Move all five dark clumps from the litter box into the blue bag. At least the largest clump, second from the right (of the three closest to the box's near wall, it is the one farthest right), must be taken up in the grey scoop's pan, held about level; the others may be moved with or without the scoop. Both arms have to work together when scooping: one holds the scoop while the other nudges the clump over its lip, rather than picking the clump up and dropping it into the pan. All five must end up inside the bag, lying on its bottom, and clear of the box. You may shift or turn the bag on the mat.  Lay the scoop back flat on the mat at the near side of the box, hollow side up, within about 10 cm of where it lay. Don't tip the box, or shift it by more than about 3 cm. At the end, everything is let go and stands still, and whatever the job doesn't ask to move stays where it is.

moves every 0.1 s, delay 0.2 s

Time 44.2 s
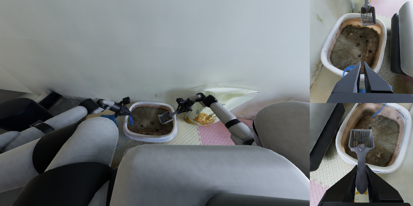C547 R543637352441579484472498596022e595587271 L456629342566574511518498402009e404563253

R495486536505485493490e480463548 L531521505499490506500
R498486528505490495490 L521511507500492504500
R497489523505491495490 L522509509501493504500
R496496520504489493490 L522517509500491507500
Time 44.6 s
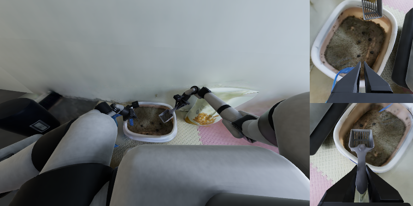C547 R542636364454585475450498587021e586576289 L466639342556581517533497406009e409572255

R496497517503491494490e480473525 L526515505499493504500
R493492517505492496490e482470522 L525514506499493503500
R494489519507491495490 L523517510499491506500
R495493515506493495490 L523516508499492504500
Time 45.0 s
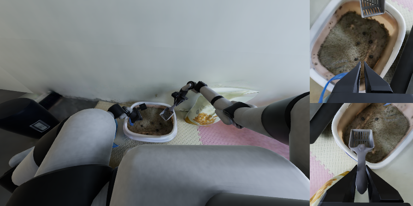C547 R542635369464589473440500580021e579570298 L474646342548585519542497409009e414579258

R492495511505494496490 L526516506499493503500
R495498508505494494490e489481509 L523521507498491506500
R496498507505495495490e491479508 L524517506498493504500
R495499507507496495490 L527515507498493503500
